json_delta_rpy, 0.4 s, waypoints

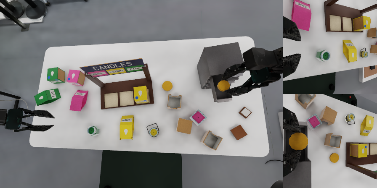R 500 -410 222, -7 50 -86, 99 14 -1, 40. L 348 317 157, 2 -64 -77, -100 -4 0, 30. Camera 305 -201 861, 24 16 -96, 4 -99 -15

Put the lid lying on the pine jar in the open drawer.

{"right": {"position": {"x": 2.5, "y": -3.0, "z": -21.2}, "rotation": {"roll": 0.0, "pitch": -0.1, "yaw": 0.1}, "grip": 0.00}, "left": {"position": {"x": 0.2, "y": 0.1, "z": 0.2}, "rotation": {"roll": 0.0, "pitch": 0.1, "yaw": 0.0}, "grip": 0.32}}
